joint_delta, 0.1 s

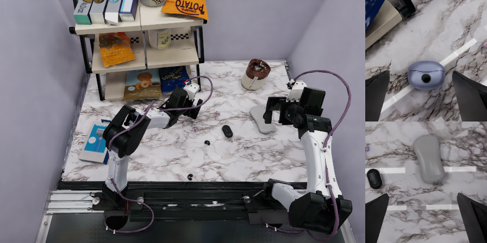R joints -13 59 57 -40 -11 -10, 290 -341 204, 75 3 -66, 3 -100 -1, 104. L joints -35 115 65 23 -1 -1, 440 4 52, 73 -49 -47, -55 -83 0, 91. Camera -184 54 959, 50 -1 -86, -1 -100 1

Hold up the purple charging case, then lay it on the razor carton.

L493517479550494497501
